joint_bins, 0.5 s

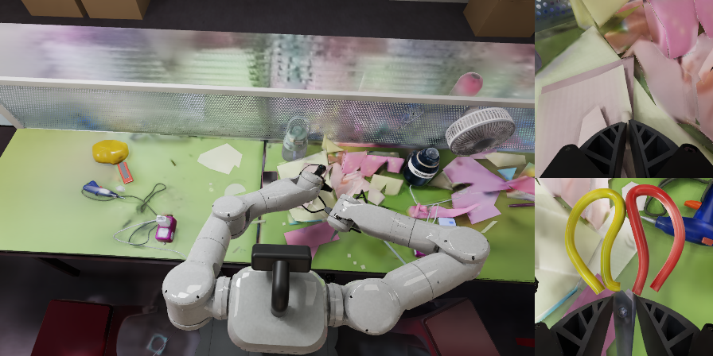R joints 10 -24 -31 -129 153 -13 -75, 344 -243 101, 28 -19 -94, -56 -83 0, 21. L joints 25 -97 0 -50 -94 29 34, 573 -179 39, 57 -32 -75, -49 -87 -1, 9. Camera -131 25 1212, 51 2 -86, 5 -100 1

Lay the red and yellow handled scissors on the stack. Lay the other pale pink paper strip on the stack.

129 128 127 128 128 128 128 0 128 128 128 128 128 128 128 116
